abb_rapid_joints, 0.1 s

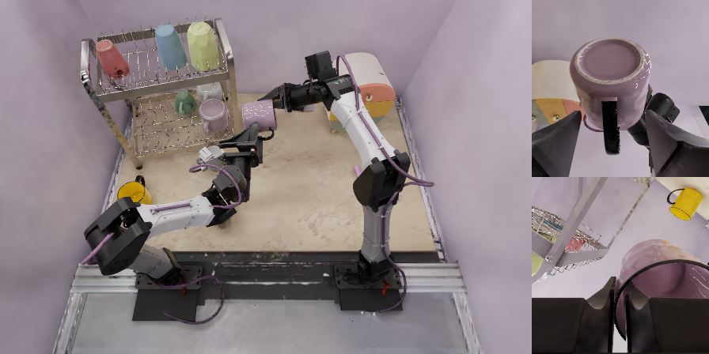R joints 22 119 127 -53 -41 106, 432 16 317, 24 80 -55, -83 -12 -54, 7. L joints -53 83 41 51 -52 -90, 336 39 297, 100 -3 9, -8 13 99, 67. Camera -169 15 954, 49 -1 -87, 0 -100 1
T_ROB_R: MoveAbsJ [21.9,119.1,126.7,-53.2,-40.9,105.9], vmax, fine, tool0;
T_ROB_R: g_MoveTo 7.1;
T_ROB_L: MoveAbsJ [-53.1,82.5,40.9,50.8,-51.7,-90.2], vmax, fine, tool0;
T_ROB_L: g_MoveTo 67.4;

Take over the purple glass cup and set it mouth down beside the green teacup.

T_ROB_R: MoveAbsJ [21.9,119.1,127.0,-53.4,-41.0,105.5], vmax, fine, tool0;
T_ROB_R: g_MoveTo 0.0;
T_ROB_L: MoveAbsJ [-53.1,82.5,41.2,50.1,-51.4,-91.5], vmax, fine, tool0;
T_ROB_L: g_MoveTo 67.8;
